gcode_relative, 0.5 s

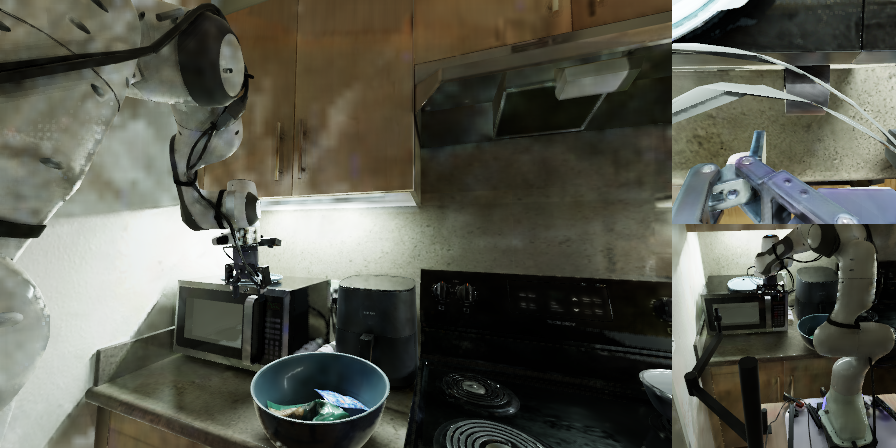R 610 229 253, 16 1 -99, -1 -100 -1, 88. Camera -44 -309 423, 92 37 7, 37 -93 2

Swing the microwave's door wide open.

G91 G1 X12.3 Y1.8 Z-11.3 A0.1 B0.2 C0.2 S87.5
